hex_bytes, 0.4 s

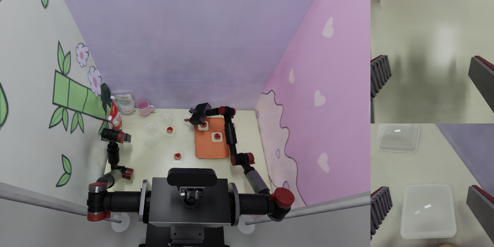R 43 1165 709, -64 71 31, 42 -2 91, 70. L -371 1160 523, 0 95 31, 100 1 -2, 70. Camera 1220, 2 87 49, 100 -2 0

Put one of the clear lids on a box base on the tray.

7457FC8CC8067FD807000800800800800800800000
